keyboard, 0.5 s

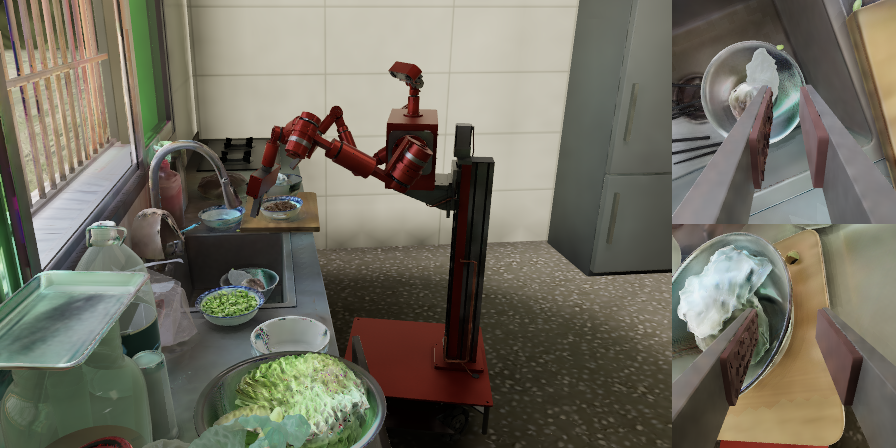R -186 641 2492, -62 73 -28, 3 39 92, 35. L -282 667 1942, -29 95 13, 29 -5 96, 15. Base. Head 31 46. Camera 784, 0 34 94, 100 0 0

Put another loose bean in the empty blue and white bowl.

R> x1 L> d62 s130 k4 q16 l13 x1
